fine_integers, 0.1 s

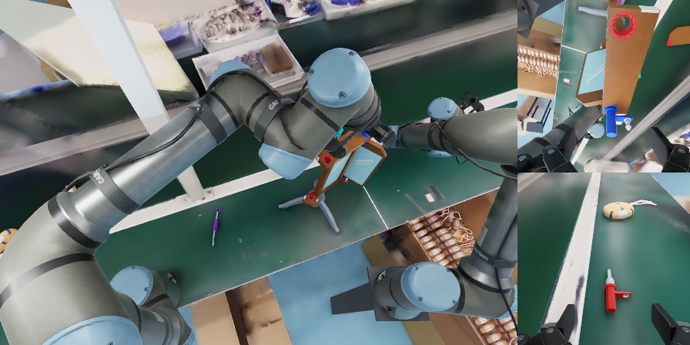R 626 -772 58, 27 -73 -63, -94 -35 0, 88. L 312 -198 477, 35 -43 -83, 78 63 0, 88. Camera -80 39 1008, 46 1 -89, -1 -100 -2
62559,-77174,5796,20240,-14048,9642,8760,31205,-19755,47688,11183,23409,-3298,8760

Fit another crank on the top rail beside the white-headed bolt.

62647,-77439,5296,20275,-14045,9564,4760,31208,-19736,47703,11178,23410,-3293,8757
